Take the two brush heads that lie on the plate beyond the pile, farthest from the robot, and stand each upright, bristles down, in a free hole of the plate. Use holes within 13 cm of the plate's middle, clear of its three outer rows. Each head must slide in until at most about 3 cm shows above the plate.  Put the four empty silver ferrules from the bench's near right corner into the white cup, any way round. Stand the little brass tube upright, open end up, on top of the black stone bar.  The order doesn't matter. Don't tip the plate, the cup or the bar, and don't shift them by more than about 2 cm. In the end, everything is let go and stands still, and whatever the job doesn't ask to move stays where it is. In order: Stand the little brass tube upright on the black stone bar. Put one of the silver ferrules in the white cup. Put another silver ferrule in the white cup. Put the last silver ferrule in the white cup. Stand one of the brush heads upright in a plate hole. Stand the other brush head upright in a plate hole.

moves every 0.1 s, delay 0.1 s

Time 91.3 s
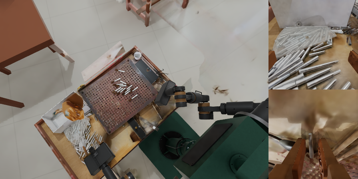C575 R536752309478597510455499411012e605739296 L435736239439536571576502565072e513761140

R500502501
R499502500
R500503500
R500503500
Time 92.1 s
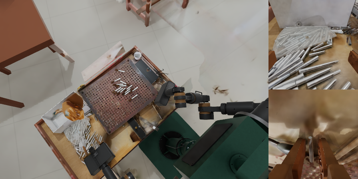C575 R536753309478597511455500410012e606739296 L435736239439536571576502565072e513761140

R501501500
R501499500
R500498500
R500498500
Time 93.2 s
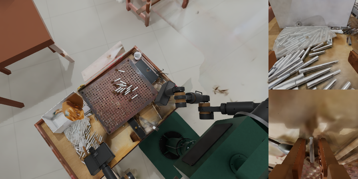C575 R536753309478597511456500410008e606739296 L435736239439536571576502565072e513761140

hold
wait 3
R507495497500500500506
R514490493
R517476491501500502500
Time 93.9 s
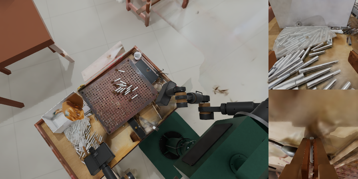C575 R539752309478597511455500410003e606739296 L435736239439536571576502565072e513761140

R518463490502500504500
R501457506504498510500
R484455523506498514500
R475472540506499513500
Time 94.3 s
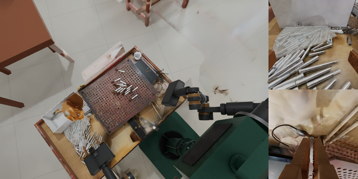C575 R542736309468594515457500410003e603737297 L435736239439536571576502565072e513761140

R469489551506499512500
R470496555506499512500
R471497555506499512500
R473498556506500512500
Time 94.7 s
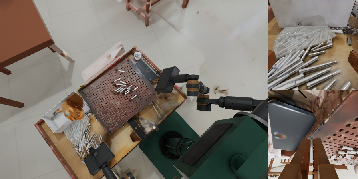C575 R528730330449583522460499409003e605736310 L435736239439536571576502565072e513761140

R474500556506500512500
R476503557506500512500
R478504558506500513500
R480504554505500512500
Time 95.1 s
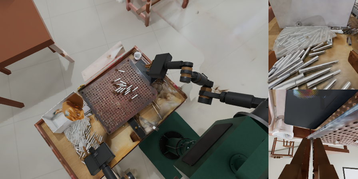C575 R515729355433569529461500408003e613738320 L435736239439536571576502565072e513761140

R482504550504500511500
R487503535503501507500
R494503522502501504500
R497501510
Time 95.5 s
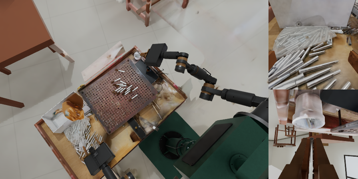C575 R509731373425557533460500408003e618739325 L435736239439536571576502565072e513761140

R500500502
hold
hold
R498508502
R497515505
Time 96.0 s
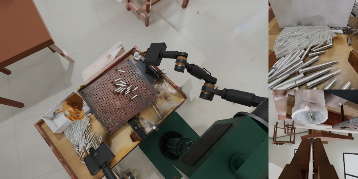C575 R507731374423555533461500408003e618740326 L435736239439536571576502565072e513761140

R499516503
R500514501
R500508500500500499514
R500502500500500499508
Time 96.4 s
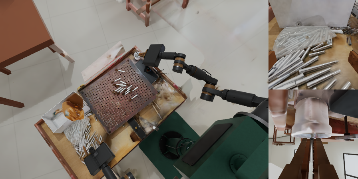C575 R507737375424556533461500408006e620741325 L435736239439536571576502565072e513761140

hold
hold
hold
hold
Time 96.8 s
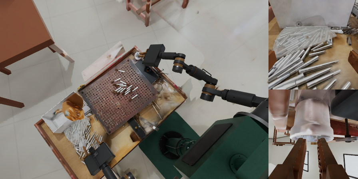C575 R507737375424556533461500408011e620741325 L435736239439536571576502565072e513761140

hold
R507495497
R514489495
R520494496494508492520
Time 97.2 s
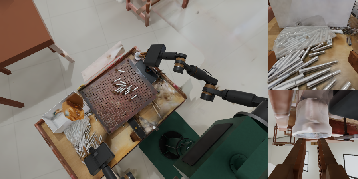C575 R509736375424556533461500408011e619741325 L435736239439536571576502565072e513761140

R525502497488516484520
R526503496487518482535
R528504496487519480525
R523504497488517482532
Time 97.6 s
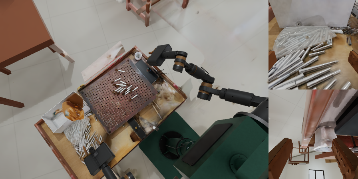C575 R522738373450579536439498421046e611734326 L435736239439536571576502565072e513761140

R518503498489514485521
R511507499494507492509
R503511499
R502509499
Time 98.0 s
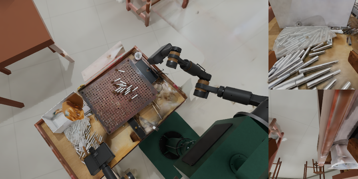C575 R528741373470590532427500432072e604727327 L435736239439536571576502565072e513761140

R501503500
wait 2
R500501500
R499503500
R499503500
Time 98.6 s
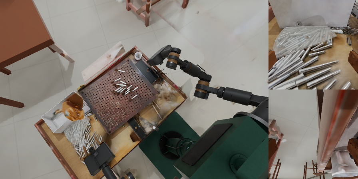C575 R529743372470590532427500432072e605728326 L435736239439536571576502565072e513761140

R500504499
R500504499
R500503500
R500503500
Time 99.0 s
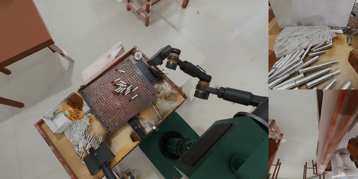C575 R528744372470590531427500432072e605729325 L435736239439536571576502565072e513761140

R499503500
R500504500
R500504500
R500503500
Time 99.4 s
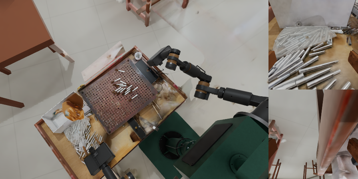C575 R528745372470590531427500432072e605729325 L435736239439536571576502565072e513761140

R501502500
R502501501
R502501502
R502501502
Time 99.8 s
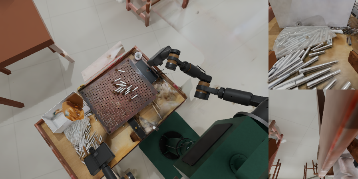C575 R529746373470590532427500432072e606730325 L435736239439536571576502565072e513761140

R502500502
R503500502
R502500502
hold
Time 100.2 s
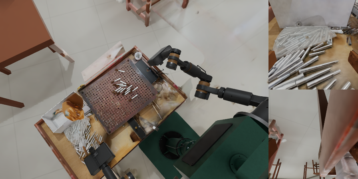C575 R530746373470590532427500432072e606730326 L435736239439536571576502565072e513761140

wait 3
R500502500
R500503499
R500502499
R500503500
R500504500
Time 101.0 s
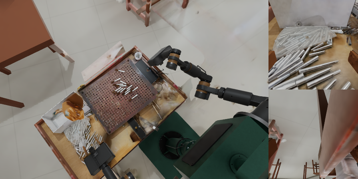C575 R530747373470590532427500432072e607730326 L435736239439536571576502565072e513761140

R500504500
R500503500
hold
R500502500
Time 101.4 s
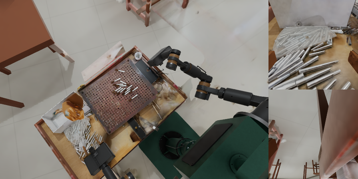C575 R529748373470590532427499432072e607731325 L435736239439536571576502565072e513761140

R500504500
R500504500
R500500500
R500500500
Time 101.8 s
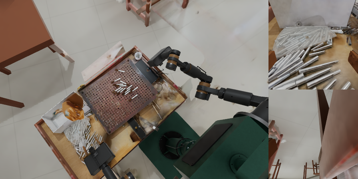C575 R529749373470590532427499432072e608732325 L435736239439536571576502565072e513761140

hold
hold
hold
R499500499
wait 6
R500501500
R500503500
R500502500
R500503500
R500504500
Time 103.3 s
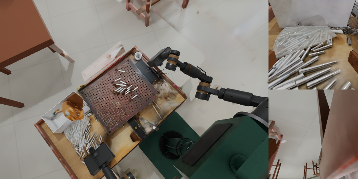C575 R529750373470590532427500432072e608732325 L435736239439536571576502565072e513761140

R500503500
hold
hold
hold
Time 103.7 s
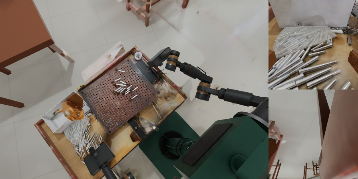C575 R529751373470590532427500432072e608732324 L435736239439536571576502565072e513761140

hold
R500501500
R500503500
R500504500
R500502500
R500502500
R500503500
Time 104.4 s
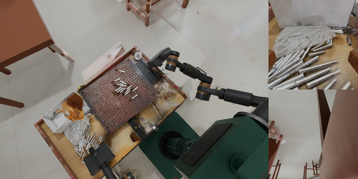C575 R529752373470590532427500432072e608733324 L435736239439536571576502565072e513761140

R500504500
R500503500
hold
R500500500
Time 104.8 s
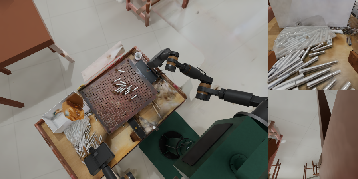C575 R529753373470590532427500432072e609733324 L435736239439536571576502565072e513761140

hold
R500500499
R501499499
R501498499
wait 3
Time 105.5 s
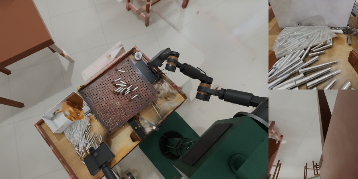C575 R530753373470590532427500432072e609733324 L435736239439536571576502565072e513761140

R500499501
R500498501
R499497501
R499496501
R499497501
R499498502
R498499503
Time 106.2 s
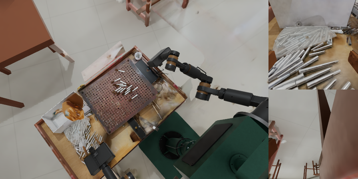C575 R529752373470590532427500432072e608732325 L435736239439536571576502565072e513761140

R497499503
R498500503
R498500503
R498499502
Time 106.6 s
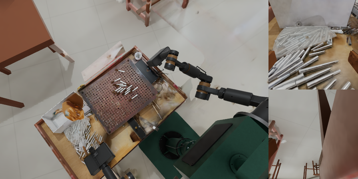C575 R528752374471590532427500432072e608731325 L435736239439536571576502565072e513761140

R498499502
R498500503
R498500503
R497499503
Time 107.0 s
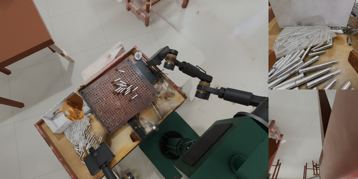C575 R528752375471590532427500432072e607731326 L435736239439536571576502565072e513761140

R497499503
R498499502
R499500502
R498500503
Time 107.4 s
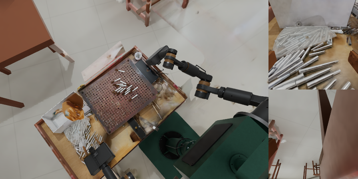C575 R527752376471590532427500432072e607730326 L435736239439536571576502565072e513761140

R498499503
R497499503
R497500503
R499500502
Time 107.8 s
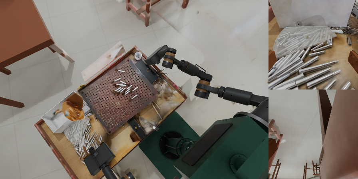C575 R526752377471590532427500432072e606729327 L435736239439536571576502565072e513761140

R499499502
R497499502
R497500503
R498500503
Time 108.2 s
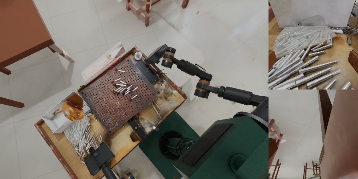C575 R525752378471590532427500432072e606728327 L435736239439536571576502565072e513761140

R498499503
R498499502
R498500502
R498500503
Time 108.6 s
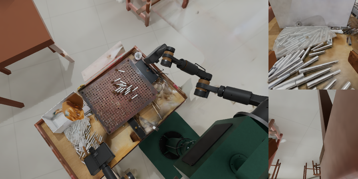C575 R524752379471590532427500432072e605727328 L435736239439536571576502565072e513761140

R498499503
R498499503
R497499503
R498499502
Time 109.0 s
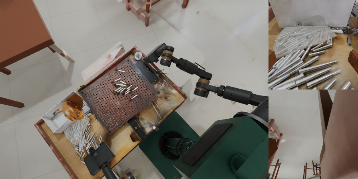C575 R523752380471590532427500432072e605726328 L435736239439536571576502565072e513761140

R498500502
R498500503
R498499503
R497499503
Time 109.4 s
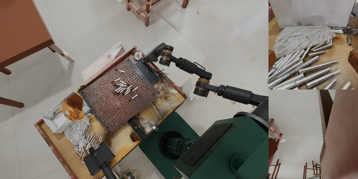C575 R522752381471590532427500432072e604725329 L435736239439536571576502565072e513761140

R497500503
R498500502
R499499502
R498499503
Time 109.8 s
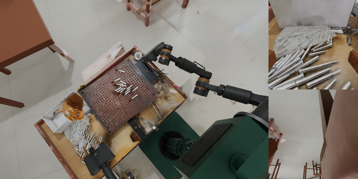C575 R521752382471590532427500432072e603724329 L435736239439536571576502565072e513761140

R498500503
R498500503
R497499503
R498499502
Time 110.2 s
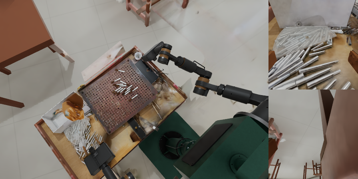C575 R520752383471590532427500432072e603724330 L435736239439536571576502565072e513761140

Re498501496
hold
hold
hold
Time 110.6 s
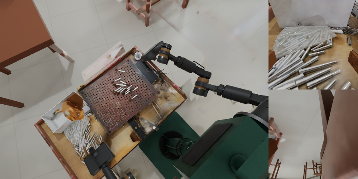C575 R520752384470590532427500432072e602724329 L435736239439536571576502565072e513761140

hold
R500500500503500503500
R500500500505500505500
R500501501503500503500
R499501502
